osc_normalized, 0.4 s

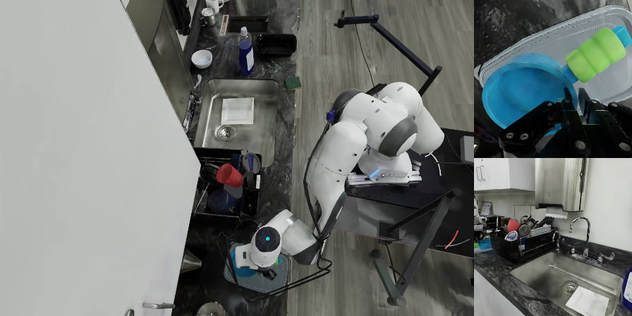R 411 558 191, 8 15 -98, -88 47 0, 16. Camera 352 660 1324, 19 -42 -88, -97 -24 -10

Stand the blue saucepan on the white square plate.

[0.000, 0.001, 0.019, 0.007, -0.004, 0.000, 0.99]
